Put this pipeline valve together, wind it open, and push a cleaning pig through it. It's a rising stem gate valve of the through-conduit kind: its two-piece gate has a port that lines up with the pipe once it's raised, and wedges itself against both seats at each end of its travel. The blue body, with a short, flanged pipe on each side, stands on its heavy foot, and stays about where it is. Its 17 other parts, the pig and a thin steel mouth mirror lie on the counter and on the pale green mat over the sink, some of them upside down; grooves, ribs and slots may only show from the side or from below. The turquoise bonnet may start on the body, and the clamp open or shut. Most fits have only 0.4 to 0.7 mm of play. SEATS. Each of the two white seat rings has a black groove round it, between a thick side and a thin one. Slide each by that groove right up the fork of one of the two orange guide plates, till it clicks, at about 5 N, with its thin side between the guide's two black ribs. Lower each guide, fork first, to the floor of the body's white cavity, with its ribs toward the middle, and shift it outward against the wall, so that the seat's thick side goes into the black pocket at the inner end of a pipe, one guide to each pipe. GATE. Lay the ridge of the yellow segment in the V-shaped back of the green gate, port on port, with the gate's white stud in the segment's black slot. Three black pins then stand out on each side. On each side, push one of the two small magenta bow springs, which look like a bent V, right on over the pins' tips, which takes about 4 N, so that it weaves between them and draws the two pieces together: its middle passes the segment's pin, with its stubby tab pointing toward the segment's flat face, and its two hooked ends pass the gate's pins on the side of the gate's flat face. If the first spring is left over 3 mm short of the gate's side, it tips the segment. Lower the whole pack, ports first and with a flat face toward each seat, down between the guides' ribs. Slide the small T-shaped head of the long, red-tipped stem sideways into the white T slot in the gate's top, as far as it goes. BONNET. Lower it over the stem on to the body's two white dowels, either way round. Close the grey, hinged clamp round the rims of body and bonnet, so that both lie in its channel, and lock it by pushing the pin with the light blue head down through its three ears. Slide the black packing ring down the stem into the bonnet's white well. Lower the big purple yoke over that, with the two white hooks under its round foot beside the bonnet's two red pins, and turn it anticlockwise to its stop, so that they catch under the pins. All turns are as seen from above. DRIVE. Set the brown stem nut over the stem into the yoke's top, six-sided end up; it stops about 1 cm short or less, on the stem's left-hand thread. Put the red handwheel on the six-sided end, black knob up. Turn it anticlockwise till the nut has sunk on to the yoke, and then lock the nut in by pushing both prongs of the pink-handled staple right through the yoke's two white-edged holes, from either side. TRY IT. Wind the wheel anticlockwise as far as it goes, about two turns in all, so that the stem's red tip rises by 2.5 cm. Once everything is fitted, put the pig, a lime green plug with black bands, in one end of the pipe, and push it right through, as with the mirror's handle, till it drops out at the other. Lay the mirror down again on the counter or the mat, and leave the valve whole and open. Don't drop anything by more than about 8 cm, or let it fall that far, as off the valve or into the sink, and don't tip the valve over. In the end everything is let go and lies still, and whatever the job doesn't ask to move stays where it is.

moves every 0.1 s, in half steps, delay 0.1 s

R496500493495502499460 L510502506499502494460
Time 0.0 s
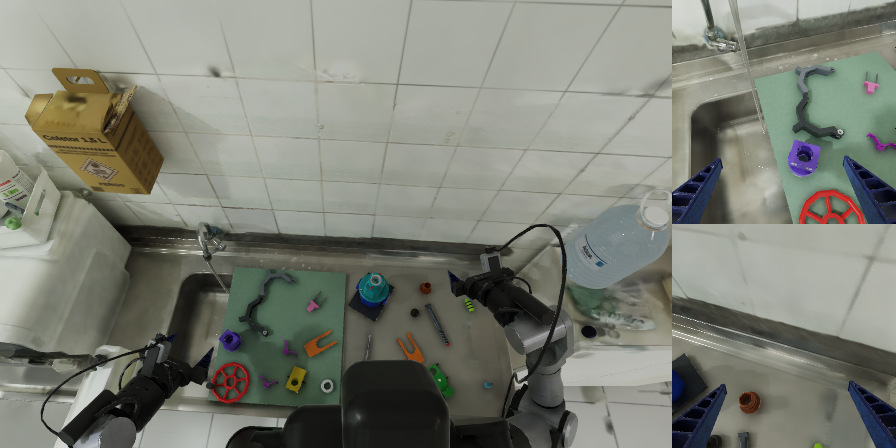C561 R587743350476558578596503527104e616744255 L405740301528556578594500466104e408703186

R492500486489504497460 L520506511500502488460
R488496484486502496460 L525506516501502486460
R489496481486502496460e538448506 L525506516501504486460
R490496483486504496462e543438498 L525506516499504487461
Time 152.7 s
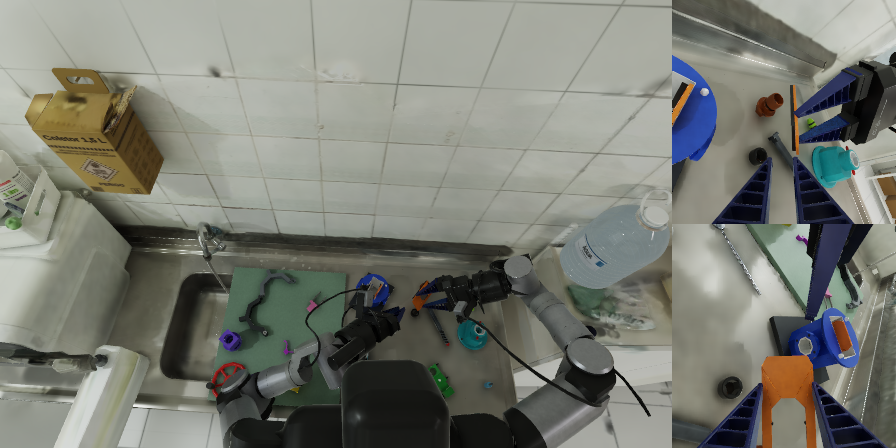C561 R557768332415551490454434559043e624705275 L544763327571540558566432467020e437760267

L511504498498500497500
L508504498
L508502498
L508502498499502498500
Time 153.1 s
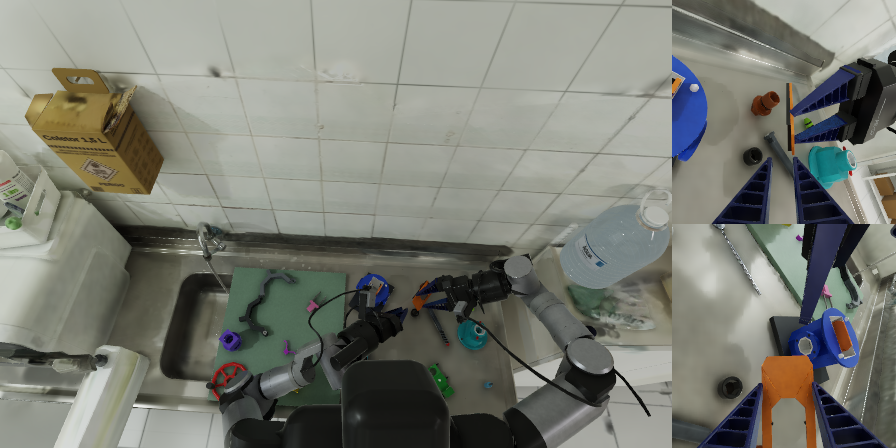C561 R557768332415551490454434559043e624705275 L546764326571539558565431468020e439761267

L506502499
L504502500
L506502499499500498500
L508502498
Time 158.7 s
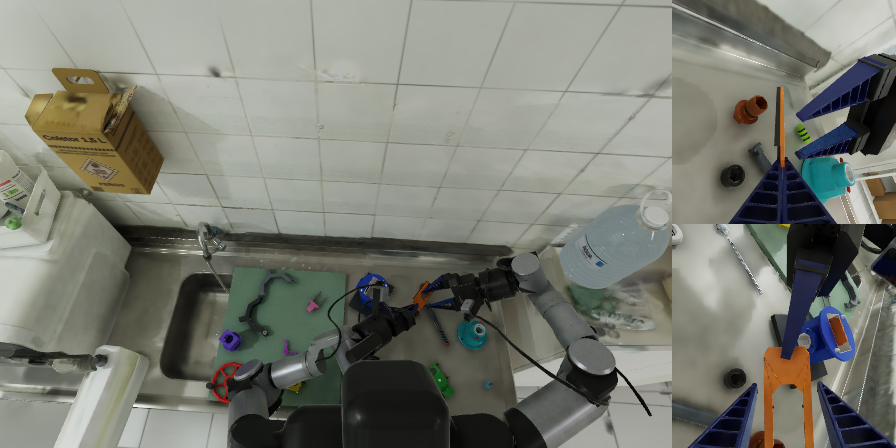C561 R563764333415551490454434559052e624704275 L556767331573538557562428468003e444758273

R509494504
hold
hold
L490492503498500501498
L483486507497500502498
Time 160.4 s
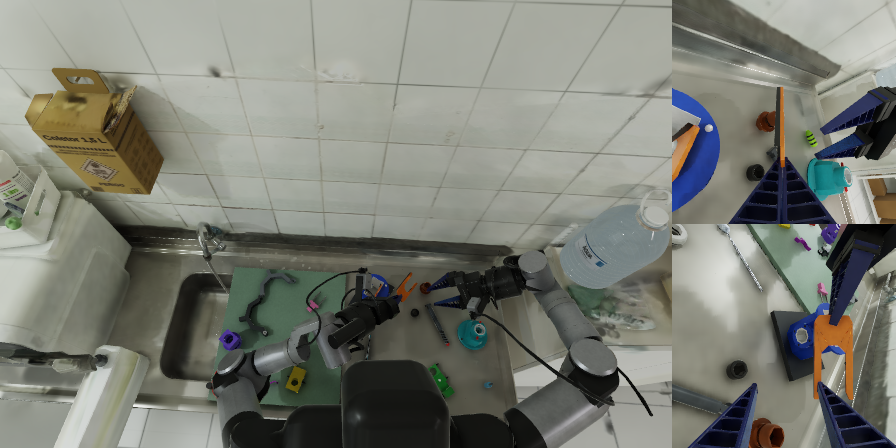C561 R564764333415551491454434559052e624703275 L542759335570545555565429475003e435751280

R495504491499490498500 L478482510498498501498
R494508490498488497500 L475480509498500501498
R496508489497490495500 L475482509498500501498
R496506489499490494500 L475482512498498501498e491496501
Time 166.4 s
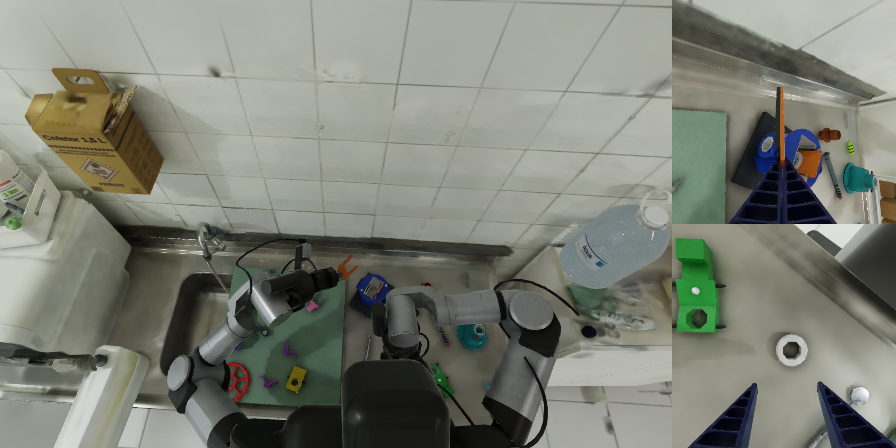C561 R539779284514594467419492442052e595693300 L500753350560562550574433494003e413736278

R499508494503496498500e484482504
R500506493502496496500
R499506494502496496500
R500506496503496498500
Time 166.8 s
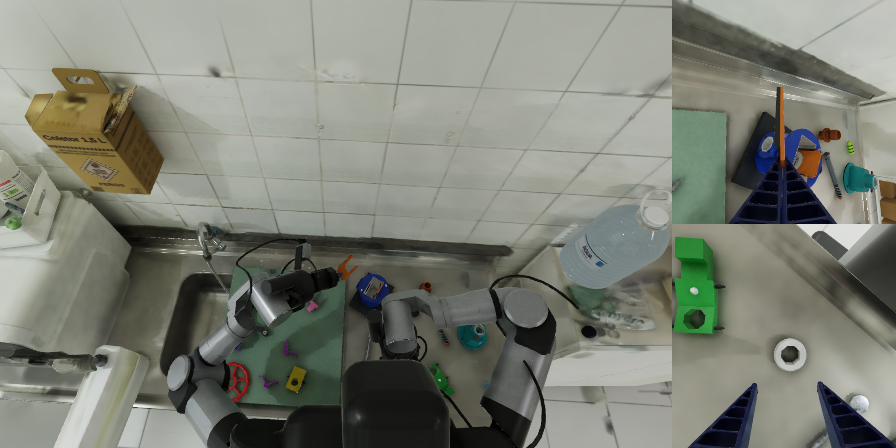C561 R539780283516594470420495440052e592691301 L500753350560562550574433494003e413736278

R500506496503494498500
R499508494502496496500
R499506494502496496500e482484505
R500506496e483480503
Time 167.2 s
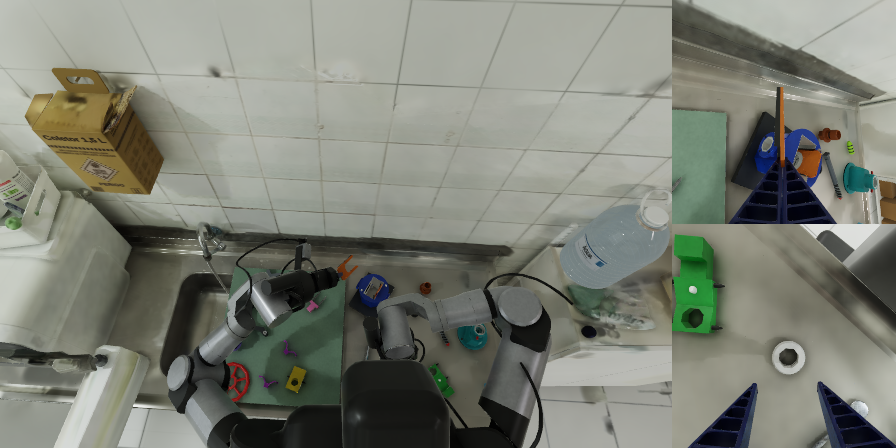C561 R539781282519594472422497437052e590691302 L500753350560562550574433494003e413736278

R500506496503496498500
R499506494503496498500
R499506494502494499500
R500506496
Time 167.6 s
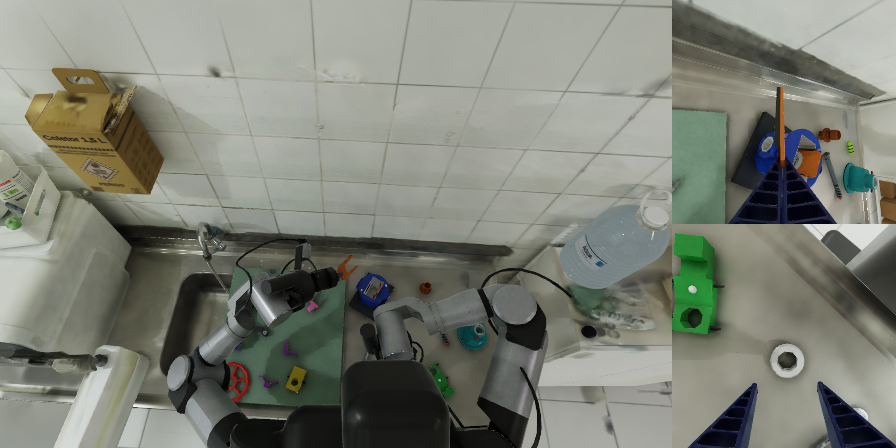C561 R539781281521594475424499435052e587688303 L500753350560562550574433494003e413736278

R499504498e488490503
Re489488502
hold
hold
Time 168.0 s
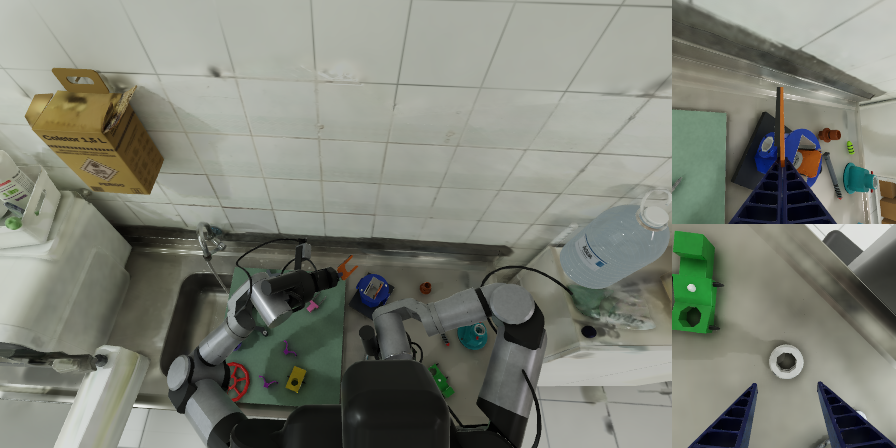C561 R539782281521594475425500434052e586688303 L500753350560562550574433494003e413736278

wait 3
R502516496
R503526494
R507526492
R505520493
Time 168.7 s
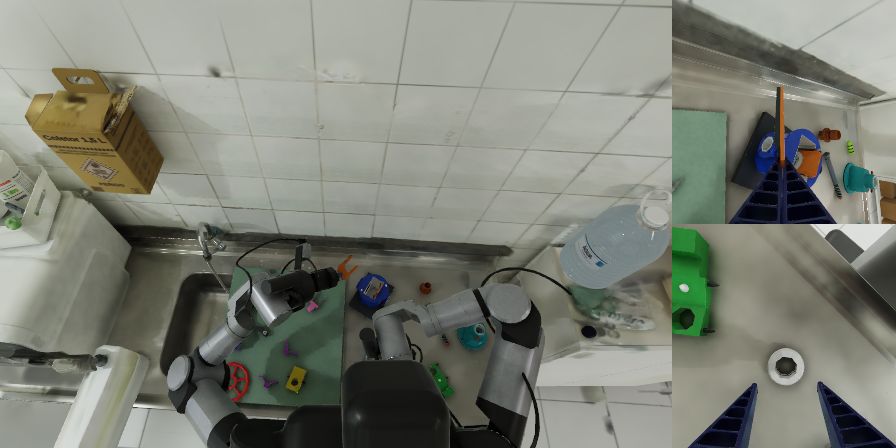C561 R539786280521594475424499434052e586689303 L500753350560562550574433494003e413736278

R504516495e490496503
R504514495e489492502
R505510497
R503506498
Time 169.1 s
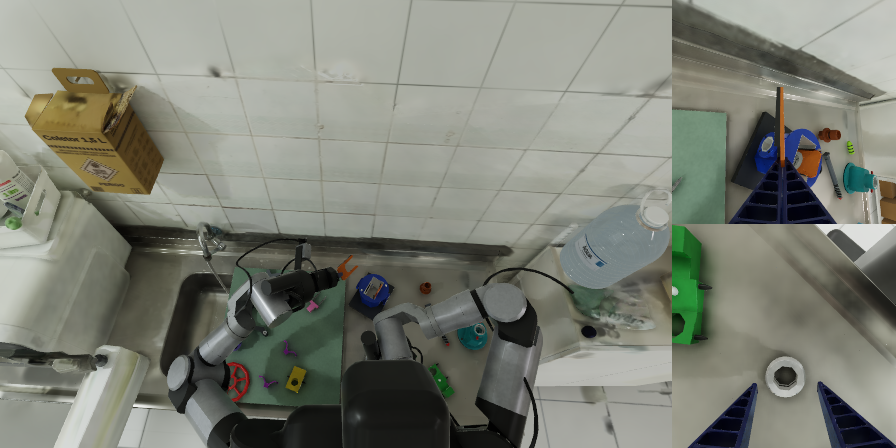C561 R540789279521594475424499435052e585689304 L500753350560562550574433494003e413736278

R502506499
R501510497
R502512496
R503506498
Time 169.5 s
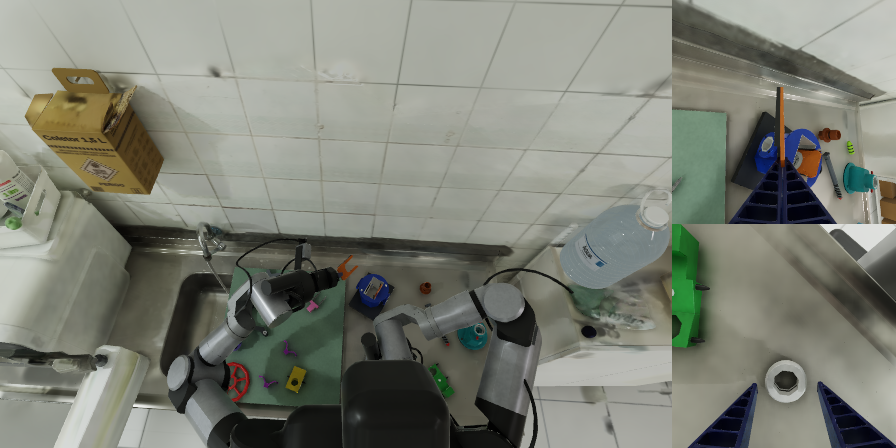C561 R540790279521594475425499434052e585690304 L500753350560562550574433493003e413736278

hold
R500500500502500499460
R500500500502500499460
R500500500500500500462
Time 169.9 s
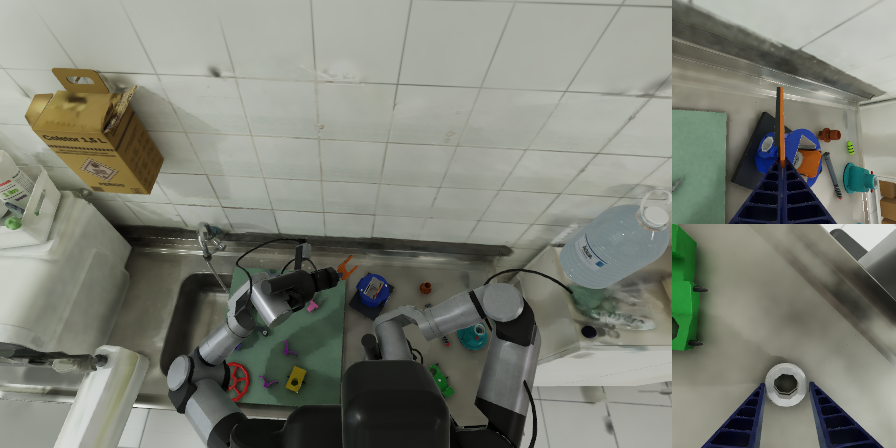C561 R540791278521594475424500434035e585690304 L500753350560562550574433493003e413736278

R500500500500500500466
R500500500500500500466
R500500500500500500466
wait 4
R500496500 L512496497499500498498
R501490502 L523492496498502497498
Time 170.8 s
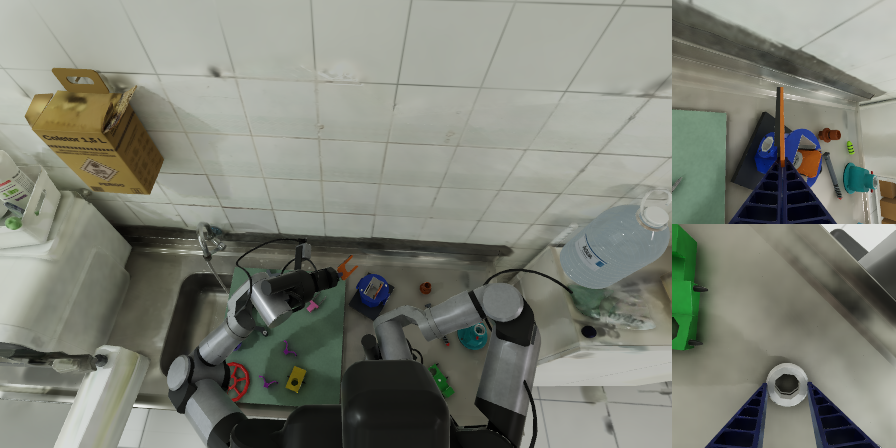C561 R540790278521594475425500434035e585690304 L501753350561562550574433494003e413736279

R499488503 L530490492498502497498
R497488502 L528492493497502495498
R498486501 L530490492
R499490503 L520494495498502497498
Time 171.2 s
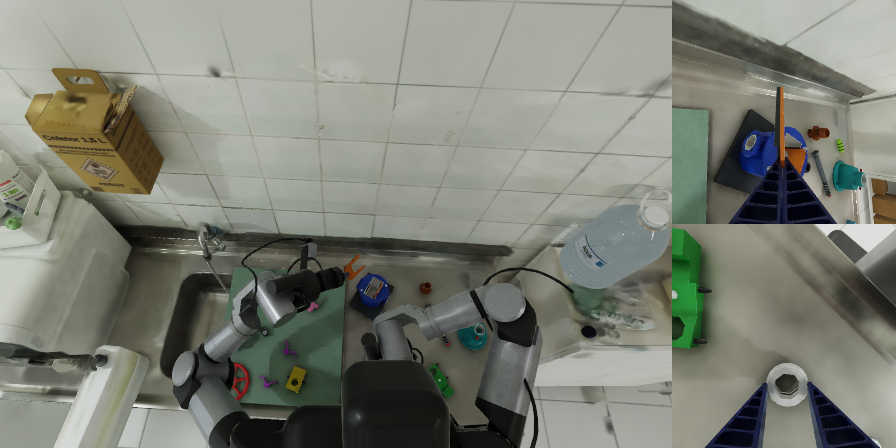C561 R540788279521594475424500435035e585689304 L506750349563561548572431494003e416736281

R503490501 L520496491498502497498
R504488500 L525498488495500496498
R504486500e500478496 L529496486495502496498
R504486500e500476496 L529496486
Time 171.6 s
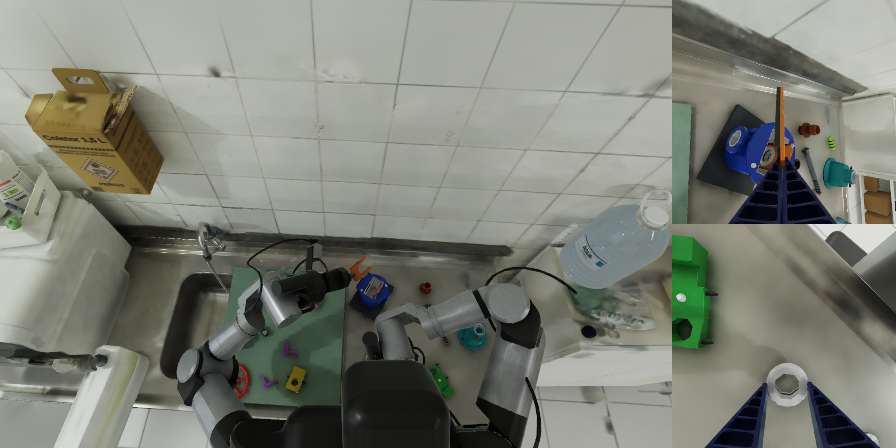C561 R541786279521594475424499435035e586687303 L511749347565560546570428494003e418737282

R506486499 L529498486497502495498
R505486497 L529496483497502495498
R506488499 L524498486497502495498
R513488499500502500490 L526500485498502497498
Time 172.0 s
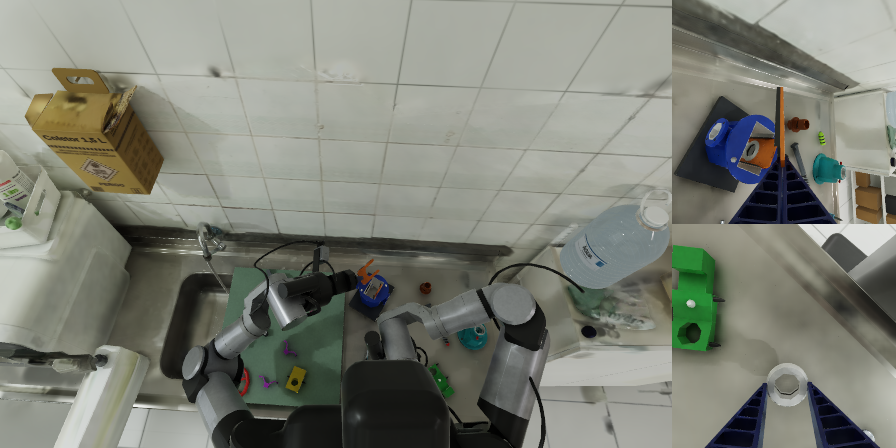C561 R542784278521594475424500435035e588684302 L516748344568558545567426495003e421738284

R520488498498506501490 L525502483495502496498
R522488499497506502490 L528502480495502496498
R522490499497506502490 L526502481495502496498
R524490498497506502490 L527502478496504498498
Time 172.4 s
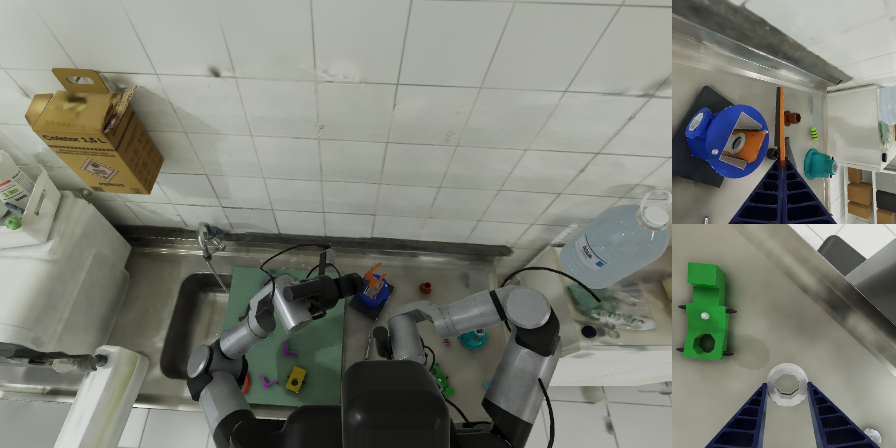C561 R546781279519594473422498438035e594682299 L521748341570558543565424496003e423739284

R525490495497506502490 L526502481496502498498
R523492496497506502490 L524502482495502496498e521516500
R521492500495506503490 L521504481495502496498e519518496
R522492501495508503490 L519508480495502496498
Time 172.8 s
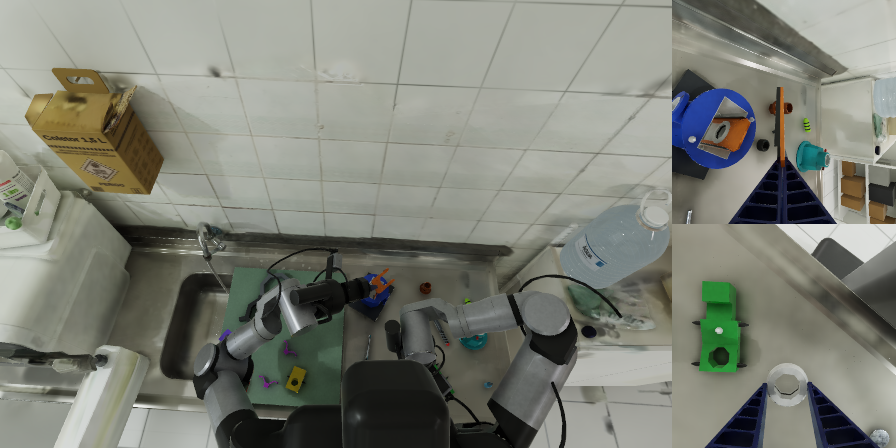C561 R551779278516594469419495441035e601681295 L526748337572557540563422497003e426741284

R522494506495512503490 L520508479494502497498
R521494504495512503490 L522510478494502497498
R522494506495510503490 L524508477
R521492504495510503490 L523510475495502496498
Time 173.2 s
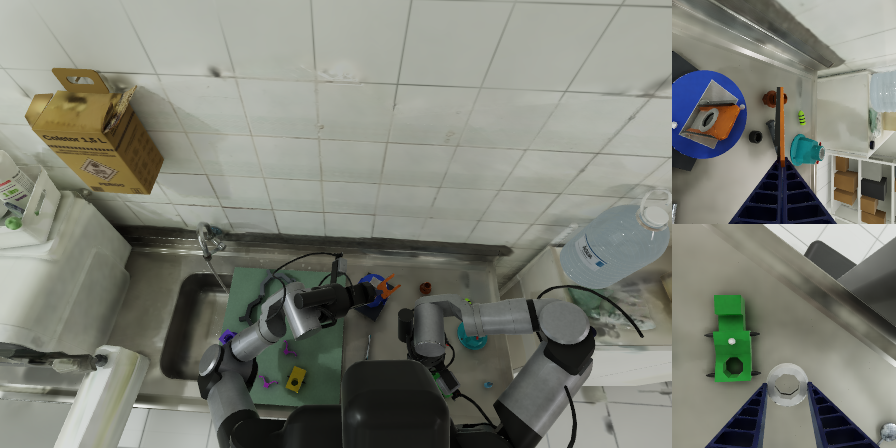C561 R555778279512593465416491447035e607681290 L530749334573556538561421499003e428743284

R519494505495510503490 L521510476494502497498
R518494508496510505490 L518510478494502497498
R518496508496510505490 L518510476494502497498
R519496510495510503490 L518512476494502497498
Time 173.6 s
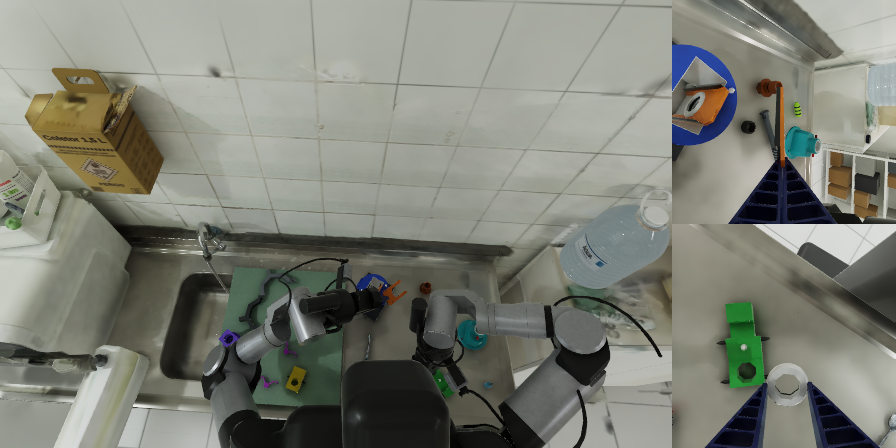C561 R559777281506592462412486454035e612681285 L533751329575556534559419502003e430745283

R518496508495510503490 L518512476494502497498
R518494511495512503490 L518512476494502497498
R519494510495512503490 L520512475494502497498
R517496509497510502490 L517512477494502497498
